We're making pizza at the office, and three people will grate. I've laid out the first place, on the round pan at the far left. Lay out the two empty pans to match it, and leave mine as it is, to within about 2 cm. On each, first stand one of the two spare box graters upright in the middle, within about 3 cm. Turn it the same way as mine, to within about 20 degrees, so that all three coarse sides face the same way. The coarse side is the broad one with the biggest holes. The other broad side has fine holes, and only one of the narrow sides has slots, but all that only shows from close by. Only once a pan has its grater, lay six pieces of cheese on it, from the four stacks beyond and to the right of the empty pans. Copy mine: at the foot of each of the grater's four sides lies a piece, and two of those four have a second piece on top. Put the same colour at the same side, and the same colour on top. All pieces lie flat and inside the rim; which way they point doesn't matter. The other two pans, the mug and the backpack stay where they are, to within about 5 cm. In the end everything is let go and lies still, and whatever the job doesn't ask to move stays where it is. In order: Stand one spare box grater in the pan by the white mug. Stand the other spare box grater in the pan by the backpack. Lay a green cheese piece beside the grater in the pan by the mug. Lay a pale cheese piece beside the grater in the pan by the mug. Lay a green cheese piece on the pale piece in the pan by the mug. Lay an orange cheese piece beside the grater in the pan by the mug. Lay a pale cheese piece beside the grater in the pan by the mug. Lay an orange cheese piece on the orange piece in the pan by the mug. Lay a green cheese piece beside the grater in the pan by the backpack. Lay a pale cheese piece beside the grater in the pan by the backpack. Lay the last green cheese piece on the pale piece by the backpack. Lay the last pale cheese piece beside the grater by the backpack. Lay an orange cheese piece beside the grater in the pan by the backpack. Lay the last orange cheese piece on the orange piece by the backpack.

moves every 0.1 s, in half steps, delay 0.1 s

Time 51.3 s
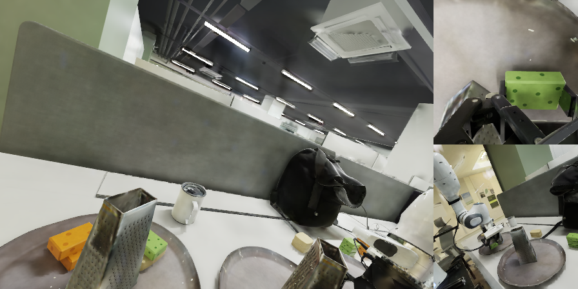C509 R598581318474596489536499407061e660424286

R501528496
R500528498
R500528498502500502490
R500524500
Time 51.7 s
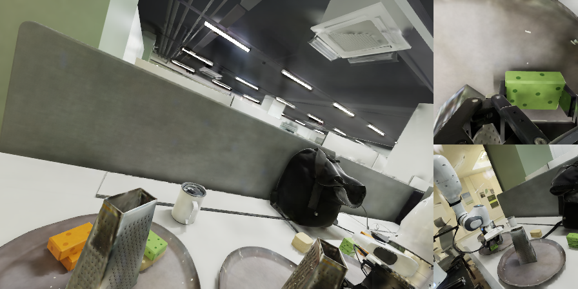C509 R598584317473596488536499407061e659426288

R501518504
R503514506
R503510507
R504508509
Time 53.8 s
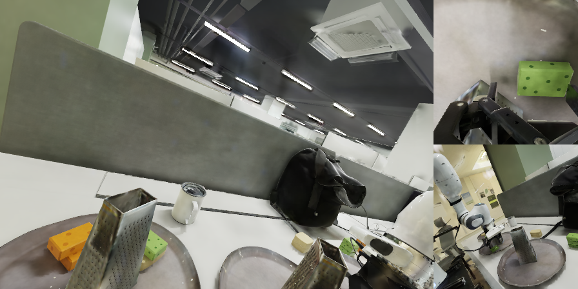C509 R597581322473596491538502407081e660425287

R529440588509490470500
R522456565506494477500
R523466567503494481500
R525474571501494484500
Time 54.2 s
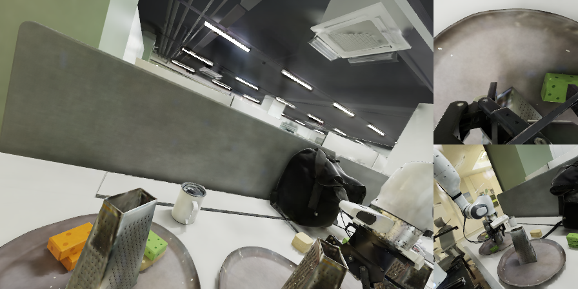C509 R600573335483598495543503410081e656420282

R530476582501492484500
R523482569501492486500
R520488574500490490500
R516494576499490492500
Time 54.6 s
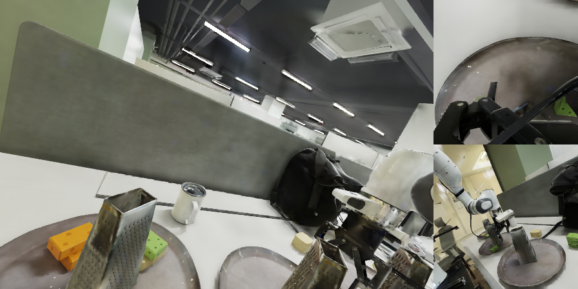C509 R604569347489599497546502411081e655421283

R518496586499488492500
R514500573497490493500
R514504575497490493500
R515506579499490492500
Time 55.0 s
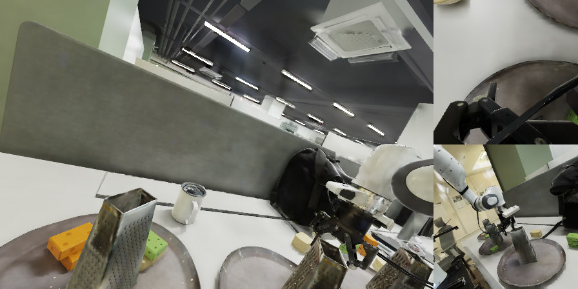C509 R607568358491600498551502414081e657424286

R519506588499488492500
R514506573499490492500
R516508574499490492500
R517512578499490492500
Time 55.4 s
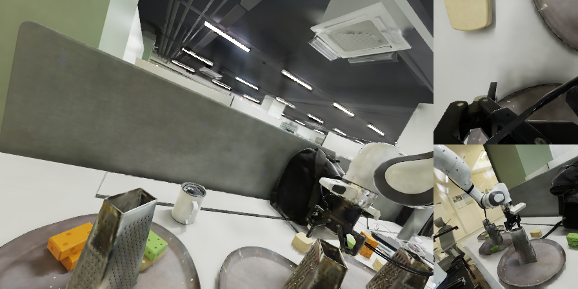C509 R611568370493600499555502416081e658428291

R521512588500488490500
R516510574499490492500
R518514572499492492500
R517516568499494492500
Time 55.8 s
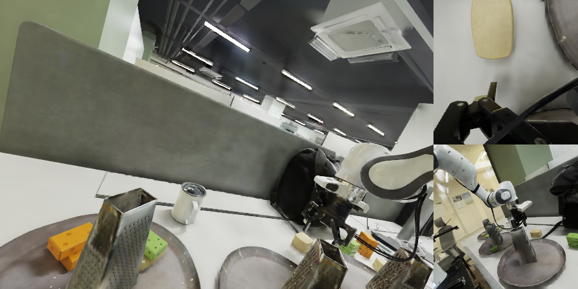C509 R614569381496600500559502419081e658434296

R516516564499494492500
R513514559499496494500
R509510547499496494500
R507510537497496494500
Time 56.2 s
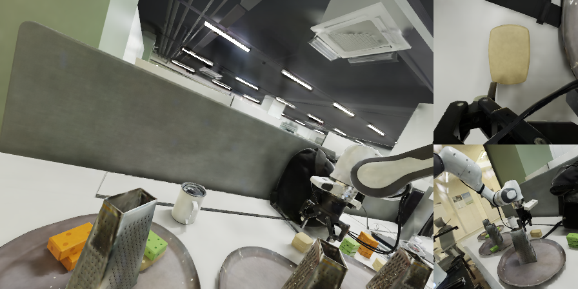C509 R618572390497600501561502421081e658439300

R504508530497498494500
R502508524
R502506522
R502506520
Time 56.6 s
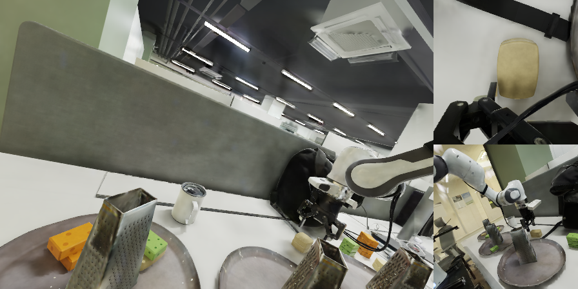C509 R620574394498600501561502421081e659443302

R501506518
R501504518
R498502513
R495500507
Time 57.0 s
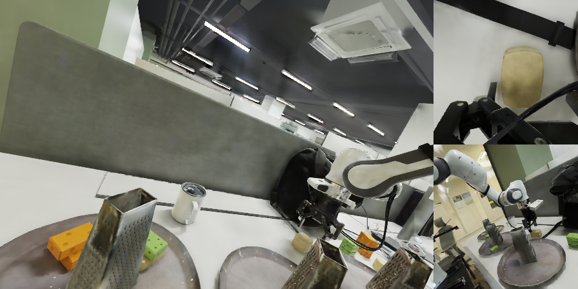C509 R621575397498600501561502421081e659445303

R494498503
R494496501
R496494501497498494500
R496494499
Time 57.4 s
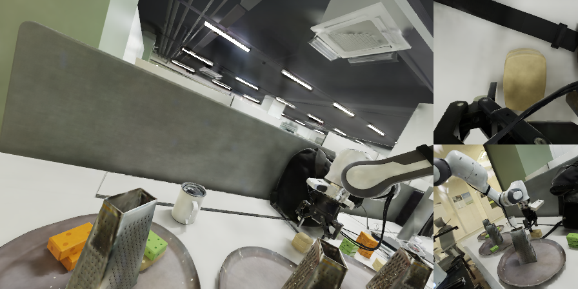C509 R621576397498600501561502421081e659446304

R496494501
R496496499
hold
hold
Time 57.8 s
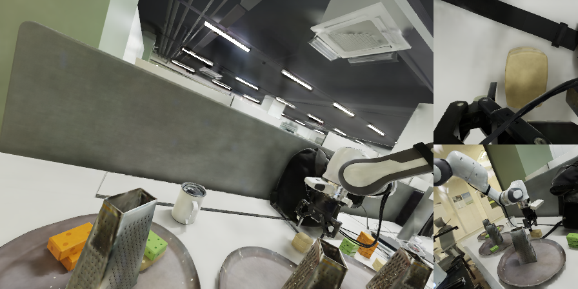C509 R620575398500600500562500422081e657446304

R504498499
hold
hold
hold
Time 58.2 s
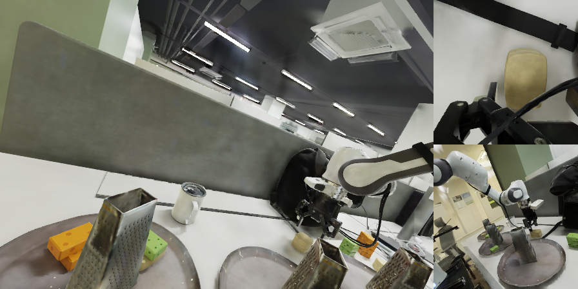C509 R620575398500600500562500422081e657446304

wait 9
R497498496
R497498496
R496512501
R494524503500502502500
R495530505
R495538505
R495540507
R496538511
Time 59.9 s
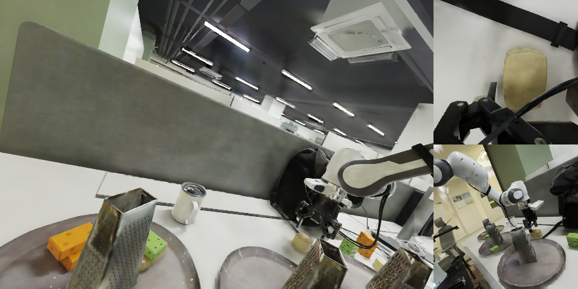C509 R620577397500600499562499422081e657447304

R495538515
R495536519
R494536522
R494532522
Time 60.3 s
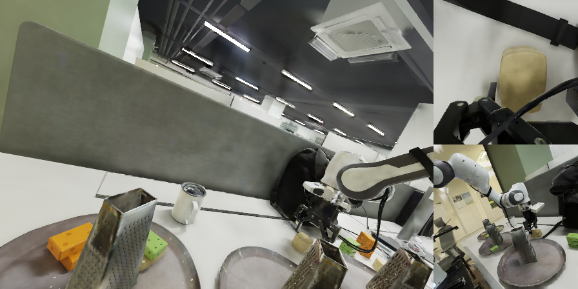C509 R620580396499600497562498421081e657449305

R494526522506502499500
R494522522506502499500
R494518523506502499500
R494518522506502499500
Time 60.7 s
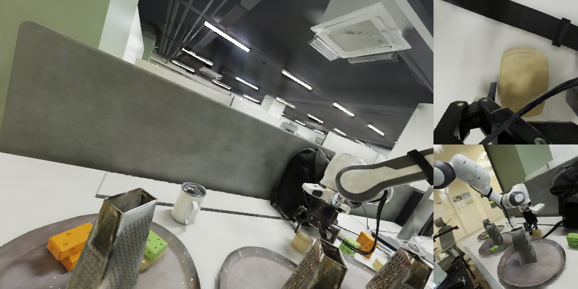C509 R620581396499600497561498421081e657450306

R496518521506502499500
R495518517
R496514513
R500508508
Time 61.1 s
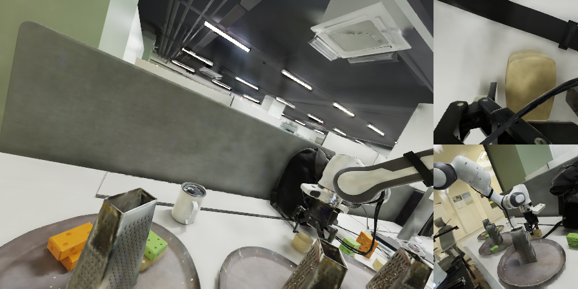C509 R619583398499600499561499420081e656451306

R503502506
R505496503
R504496499
R502496498
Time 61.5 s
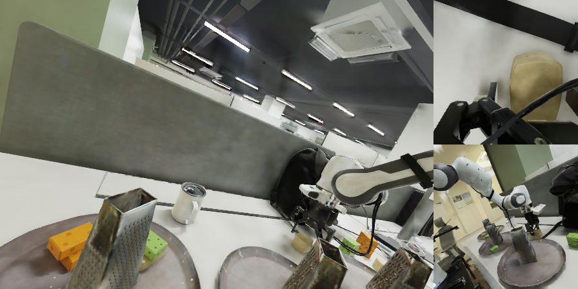C509 R619584399499600500561500420081e656452307

R501498496
R501498496
R501498496
R501498496
R501498496
R501498496
R501498496
R501498496
R501498496
R501498496
R501498496
R499496496
R499496496
R498496498
R500496498
R500496498
hold
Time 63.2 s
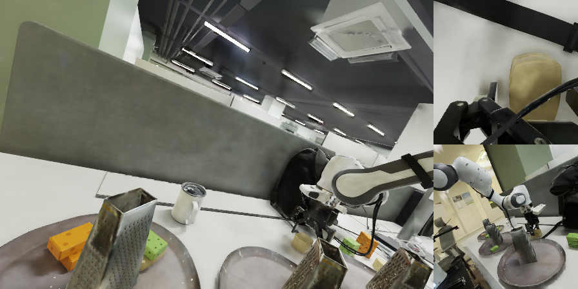C509 R619584399500600499561500420081e656452307

hold
hold
R500500500500500500460
R500502500500500500460
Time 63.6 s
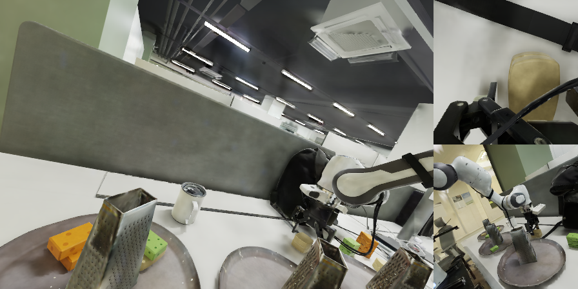C509 R619583398500600499561500421079e656452307

R500502502500500500460
R500502502500500500460
R500502502500500500460
R500502502500500500460
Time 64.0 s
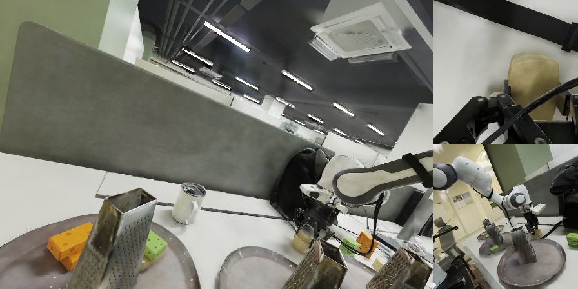C509 R619583398500600499561500421052e656452307

R500490502500500500460
R500478502500500500460
R500448502
R500420500
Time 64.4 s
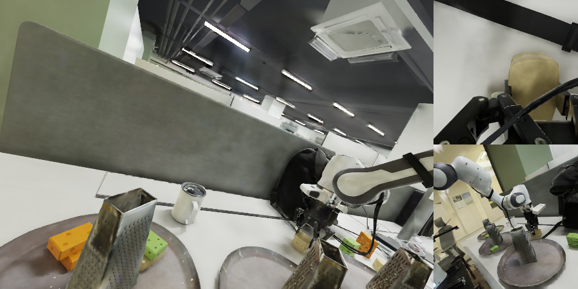C509 R619582399499600500561500421051e656451306

R501428496
R504448489
R503472483
R501492482494500501490
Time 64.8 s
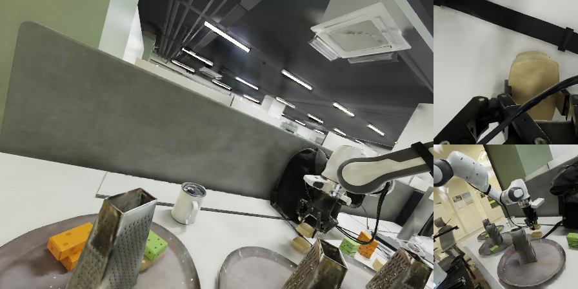C509 R619574401500600502561502421051e657447304

R497498486
R497500493
hold
R498496502
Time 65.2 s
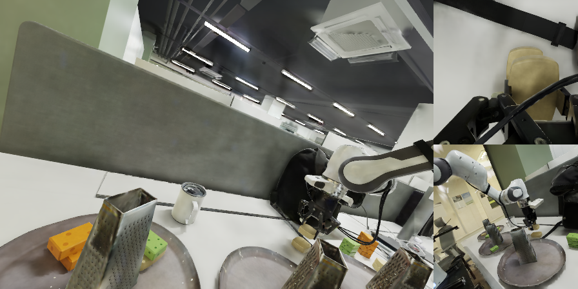C509 R620573398500600500560500420051e657446304

R499496504
R501496504
R501498504
hold
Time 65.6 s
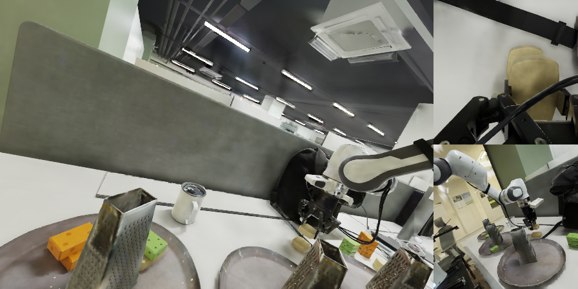C509 R619573398499600500561500420051e657445303

hold
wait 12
R487502484
R476500468
R461500444500504500490
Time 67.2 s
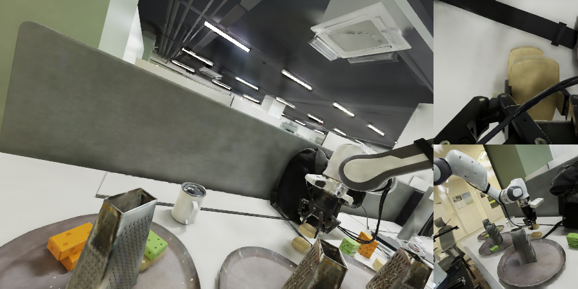C509 R619573398499600500561500421050e657445303

R451498424500506498490
R455494423502508498490
R454490419506510497490
R455488415508512499490
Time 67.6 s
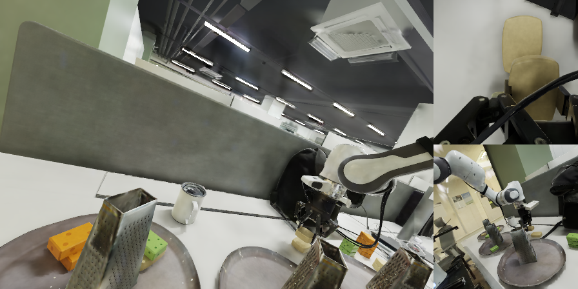C509 R612574390499600497561498421050e655443302

R454488409508514499490
R468490425506512499490
R468490425506512497490
R463490423508512499490
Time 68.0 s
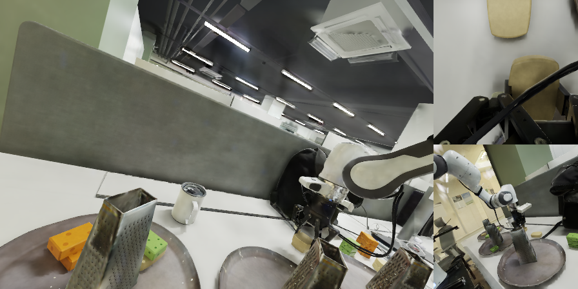C509 R604574379499600497558498419050e652437299

R456492417508514499490
R464492429508512499490
R464498427508512499490
R464504427508512499490
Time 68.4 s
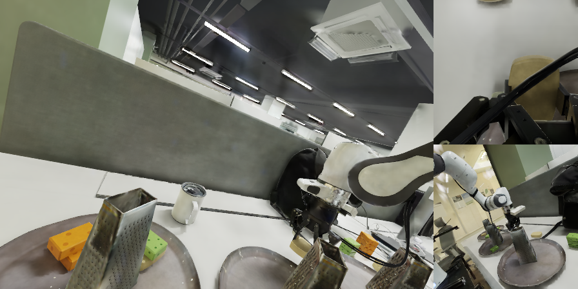C509 R598574369499600496555497417050e649434296

R461512422508512499490
R470510437508510499490
R475518444508510499490
R481522453510508498490
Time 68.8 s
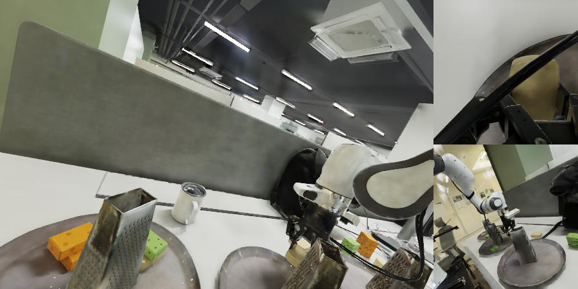C509 R591577358499600495552497415050e645432294

R484526458510508498490
R485526464510506498490
R487522472510506498490
R491522483510504500490
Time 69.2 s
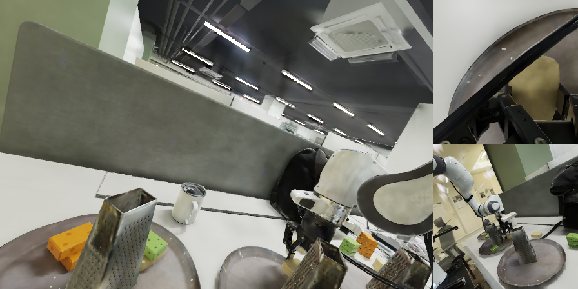C509 R588581352500600496550496413050e642432294

R497524493508504500490
R499524496508502500490
R500526500508502500490
R496528501509502502490
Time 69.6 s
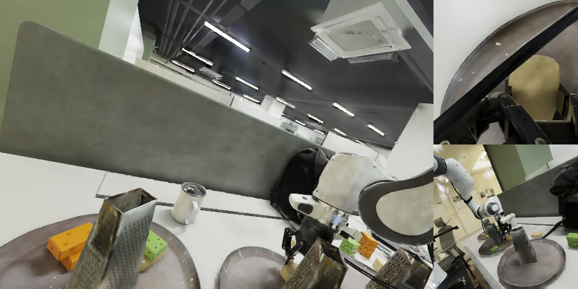C509 R587583350501600496549497413050e640432294

R494528499507502503490
R494528499507502503490
R494522501507502503490
R493516505508502500490
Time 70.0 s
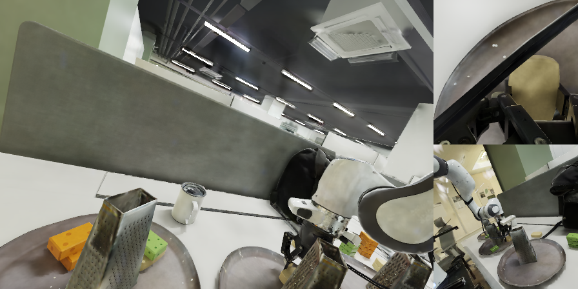C509 R587586349500600496549497413050e640434295

R493510505508502500490
R491508508508502500490
R491506508509502502490
R493506507509502502490
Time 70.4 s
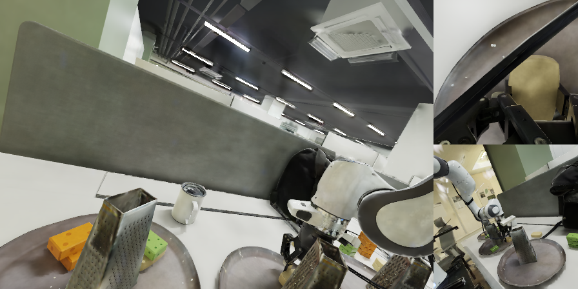C509 R587587349501600497549497413050e639434296

R495506505506502501490
R498506500
R500504498
R499502496
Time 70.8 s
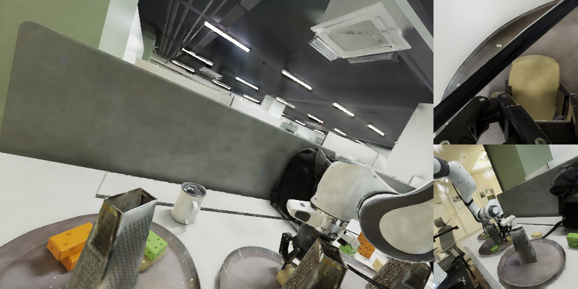C509 R587587351500600500549500413050e638435296

R501502496
R501502496
R501502496498500502536
R501502496498500502535
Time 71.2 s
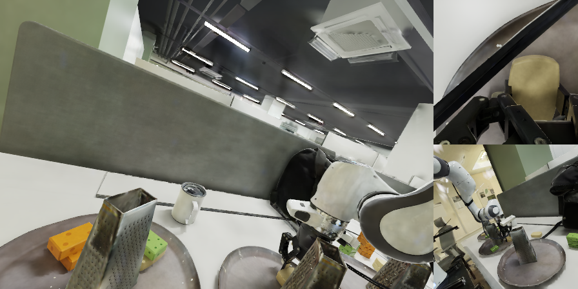C509 R586587351500600500549500413050e638435296

R501502496498500500535
R501500496498500500527
R502480498498500500517
R502460500500500500508
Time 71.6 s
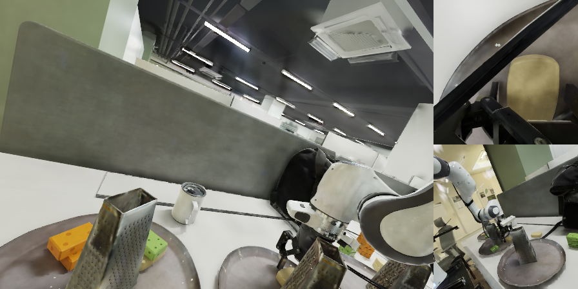C509 R586588350500600500548500413077e638435296

R518430509498504500500
R534404518498508500500
R567392532496522501500
R591390540494532501500
